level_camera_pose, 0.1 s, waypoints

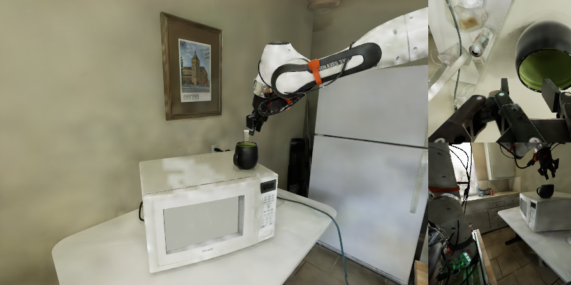R 170 152 860, -9 90 42, -72 23 -65, 44. Camera 624, 0 23 97, 100 1 0
R543538465491590542428523435044

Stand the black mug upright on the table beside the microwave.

R542539466491591541428523434044
